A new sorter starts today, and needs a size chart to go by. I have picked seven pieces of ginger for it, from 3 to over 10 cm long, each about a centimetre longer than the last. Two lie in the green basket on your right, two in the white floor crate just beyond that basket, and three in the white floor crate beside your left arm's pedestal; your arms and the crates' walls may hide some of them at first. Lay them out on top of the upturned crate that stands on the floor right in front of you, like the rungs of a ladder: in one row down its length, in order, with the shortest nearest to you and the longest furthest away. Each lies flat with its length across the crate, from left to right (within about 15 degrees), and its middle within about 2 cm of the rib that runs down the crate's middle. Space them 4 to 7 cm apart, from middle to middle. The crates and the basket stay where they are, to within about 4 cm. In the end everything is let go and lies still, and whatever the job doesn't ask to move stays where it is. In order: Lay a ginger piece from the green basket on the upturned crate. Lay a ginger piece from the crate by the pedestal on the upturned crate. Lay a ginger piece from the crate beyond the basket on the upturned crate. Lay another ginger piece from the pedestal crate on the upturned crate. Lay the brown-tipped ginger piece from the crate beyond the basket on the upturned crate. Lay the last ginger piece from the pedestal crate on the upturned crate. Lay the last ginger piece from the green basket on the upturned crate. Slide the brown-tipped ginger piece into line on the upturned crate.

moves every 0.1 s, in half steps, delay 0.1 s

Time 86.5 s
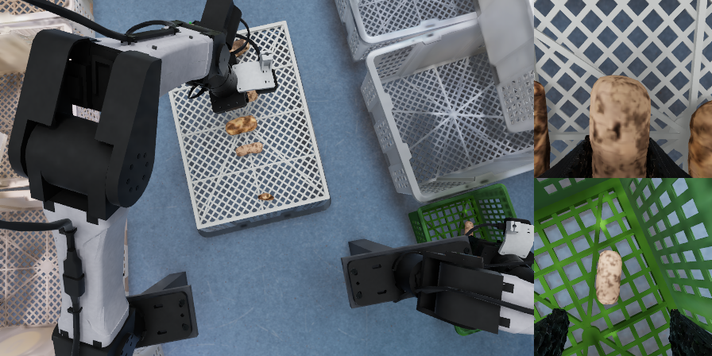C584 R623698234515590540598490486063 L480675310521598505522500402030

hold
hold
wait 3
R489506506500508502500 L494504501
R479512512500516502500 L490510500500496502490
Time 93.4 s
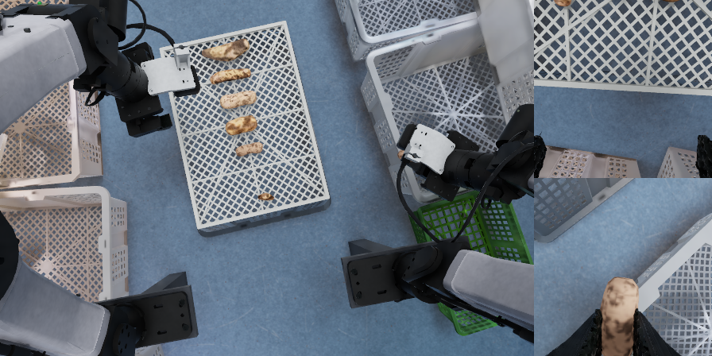C584 R562655275469591526540487591020 L446646298512599505528501404093

R400498481495482507490 L451462470495510507500
R405498486497484506490 L450462472495510507500
R408498489499486504490 L448460474495510507500
R412500490500486502490 L450460476495510505500
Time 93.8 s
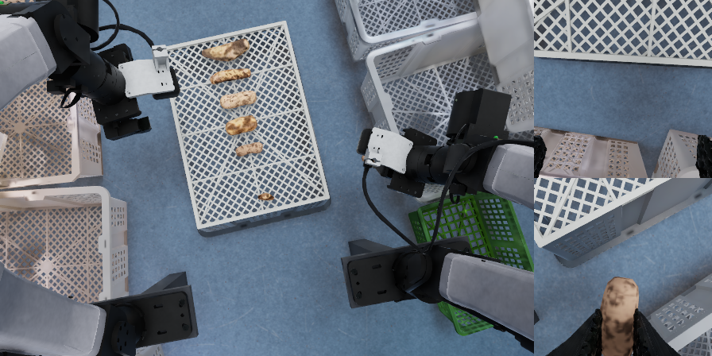C584 R545655274463591518524491597020 L438644296509600504528501404093

R414502490502488502490 L449458478495510505500
R416502490502488502490 L448456484497510506500
R418506491500488502490 L449452490499510506500
R419510487498488500490 L448448496501510506500
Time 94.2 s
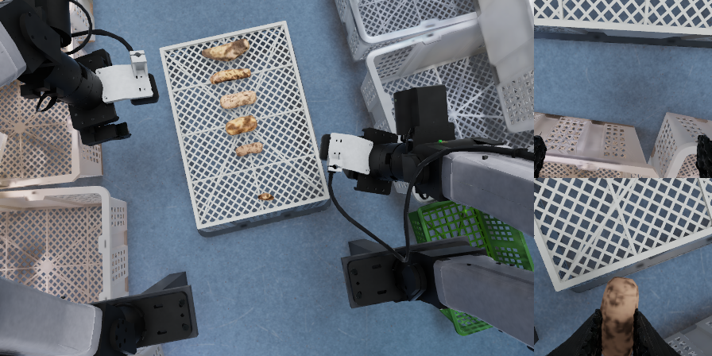C584 R530655273460591513511491599020 L430643293507600500528499404093

R418510493500488500490 L447448498501510506500
R414504504504488501490 L448448496501510506500
R412502512506488503490 L448450496499510506500
R411504510506488503490 L448452496499510506500
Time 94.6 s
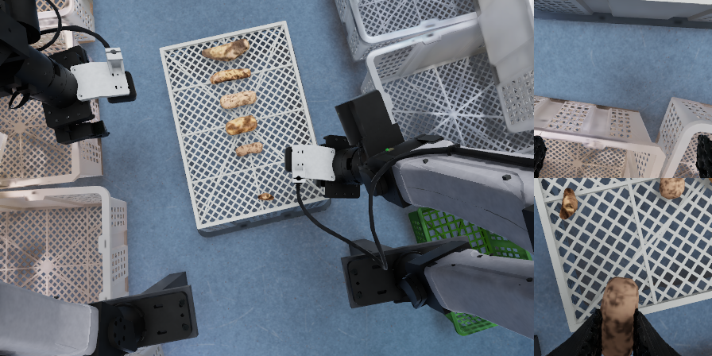C584 R517657270460592506498493600020 L421640293505600501528500404093

R411506506504486503490 L448452496499510504500
R412512502504486503490 L448458496497510504500
R414516502504484503490 L448462494495510503500
R414520500504484503490 L448466494495510503500
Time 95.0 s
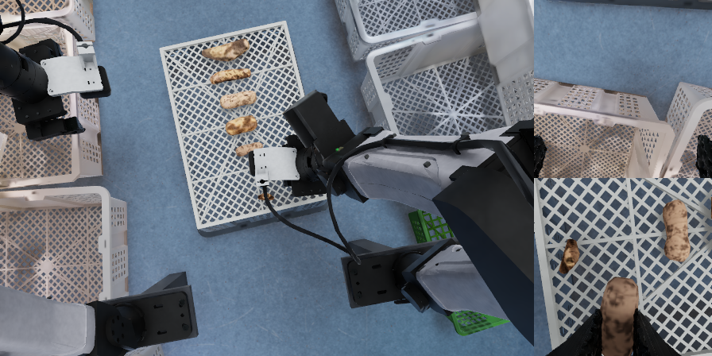C584 R503659269460592501487493599020 L413636294503600503528502404093

R423530508507488507490 L450474493494512501500
R437538513508492510490 L455482490490510500500
R452540515508496510490 L461488489490510498500
R456532516510496510490 L472490489488510498500
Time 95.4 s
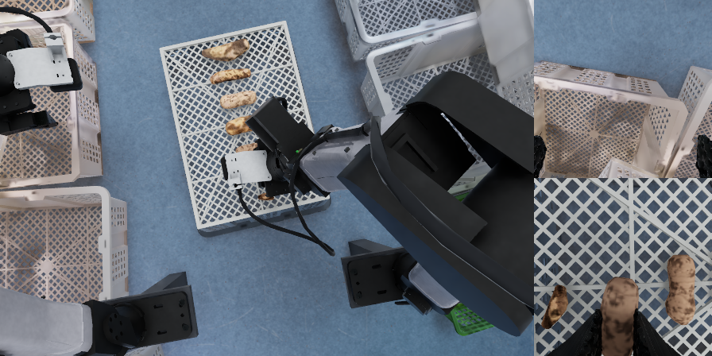C584 R492666269459591499479492598020 L404633295501600505527505404093

R460514517510496512490 L484490487490510498500
R473510513508498510490 L494492489490510498500
R486512508505500505490 L501494486491508496500
R494516501 L500494488491508496500
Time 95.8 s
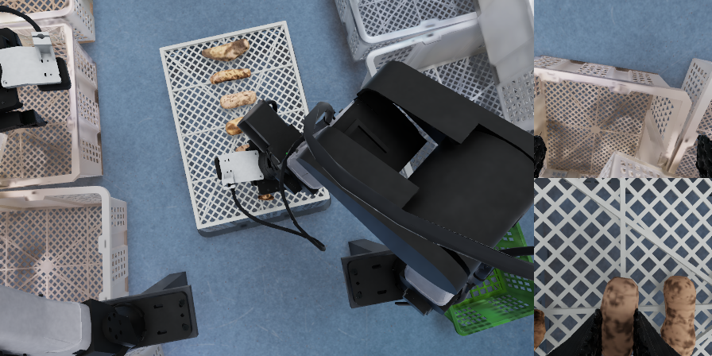C584 R488670271457590500478489597020 L401632295500600504526504403093

R496514499 L500492490493506497500
R496510497500500502490 L502492490492506499500
R499510496500500500490 L502494490494506499500
R501512492498500498490 L504498491494504499500
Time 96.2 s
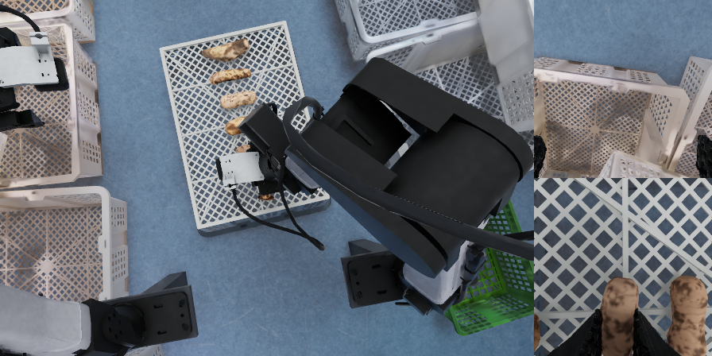C584 R489673271457591500478490597020 L400632295501600502524502403093

R504512491 L501500494
R501506494
R499502496
hold
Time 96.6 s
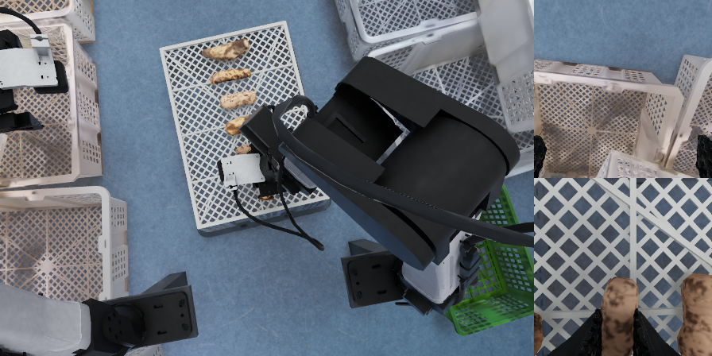C584 R489674270459591499478491597020 L401631294502600500522499403093

hold
hold
hold
hold
R503502496
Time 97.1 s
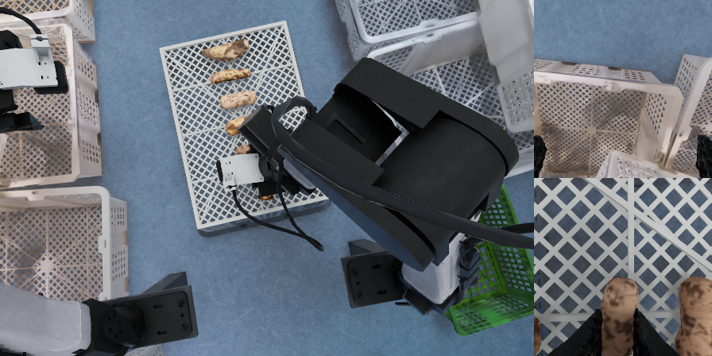C584 R489674270458591499478490597020 L401631294502600500522499403093

R505502495
R507502495
R507502493
R505502495
